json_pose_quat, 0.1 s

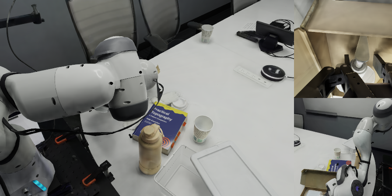R 541 256 24, 57 6 -82, -29 95 -13, 43. Camera 55 -498 888, 47 54 -70, 75 -66 0
{"arm": {"position": [0.541, 0.256, 0.024], "rotation": [0.299, -0.159, 0.941, -0.018], "gripper": 0.043}}

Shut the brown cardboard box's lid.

{"arm": {"position": [0.541, 0.258, 0.030], "rotation": [0.303, -0.161, 0.939, -0.013]}}
